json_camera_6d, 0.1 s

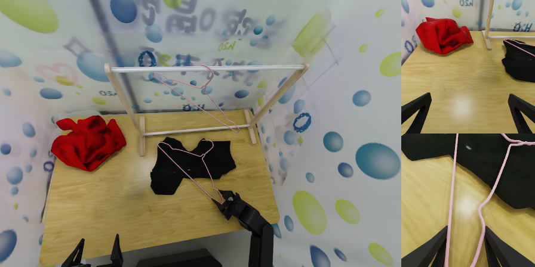R 74 282 744, -68 -24 70, 65 -65 40, 45. L -320 341 526, -14 -71 69, 99 -5 15, 100. Base. Camera 794, 15 -40 -90
{"right": {"position": [0.074, 0.282, 0.744], "rotation": [-0.357, -0.720, -0.596, 0.645, -0.651, 0.400], "gripper": 0.045}, "left": {"position": [-0.320, 0.341, 0.526], "rotation": [0.074, -0.705, -0.706, 0.987, -0.050, 0.153], "gripper": 0.100}, "base": [0.000, 0.000, 0.000]}

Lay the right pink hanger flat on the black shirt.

{"right": {"position": [0.074, 0.282, 0.744], "rotation": [-0.357, -0.720, -0.596, 0.645, -0.651, 0.400], "gripper": 0.007}, "left": {"position": [-0.320, 0.341, 0.526], "rotation": [0.074, -0.705, -0.705, 0.987, -0.050, 0.153], "gripper": 0.099}, "base": [0.000, 0.000, 0.000]}
